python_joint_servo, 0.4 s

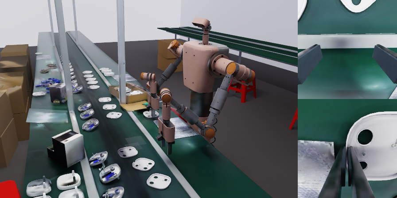R joints 132 -90 -129 -97 31 128 51, 317 -128 34, 0 -1 -100, 0 -100 1, 2. L joints -114 -86 104 -110 -12 133 -18, 448 410 77, -2 1 -100, -2 -100 -1, 78. Camera 991 1612 843, -32 -88 -34, -94 34 0
right.servo_j([2.309, -1.578, -2.246, -1.689, 0.549, 2.237, 0.898])
right.gripper.move(0.002)
left.servo_j([-1.993, -1.496, 1.809, -1.911, -0.214, 2.320, -0.319])
left.gripper.move(0.078)

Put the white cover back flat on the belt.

right.servo_j([2.331, -1.578, -2.251, -1.698, 0.577, 2.250, 0.919])
right.gripper.move(0.000)
left.servo_j([-1.990, -1.494, 1.807, -1.914, -0.214, 2.320, -0.317])
